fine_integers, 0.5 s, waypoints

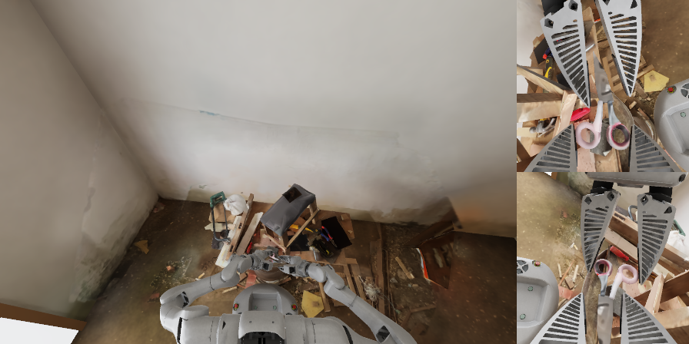R 378 -98 172, 40 55 -73, 87 1 49, 49. L 401 -43 173, 36 -48 -80, -82 25 -52, 72. Camera -67 -17 1460, 68 4 -73, 1 -100 -4
37792,-9848,17207,-18548,-21987,-11280,4851,40069,-4287,17261,-16251,24567,-9868,7214

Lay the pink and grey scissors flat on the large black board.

38074,-9946,17320,-18594,-22008,-11302,4964,40083,-4277,17268,-16272,24568,-9856,5579
